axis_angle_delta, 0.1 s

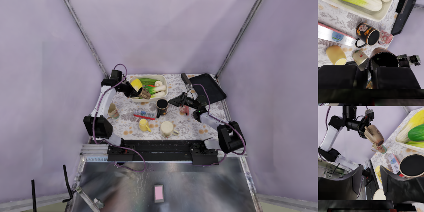R 272 -56 269, 36 93 11, 63 -16 -76, 47. L 331 171 258, 36 -54 -76, 40 -64 65, 5. Camera -181 11 972, 51 1 -86, 1 -100 -1

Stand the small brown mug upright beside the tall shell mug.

right position: -1.7 -0.9 -3.8; rotation: -0.82 -0.55 0.15 14.2; gripper: 4.7
left position: -3.3 3.6 -3.2; rotation: 0.89 0.35 0.30 10.3; gripper: 0.0
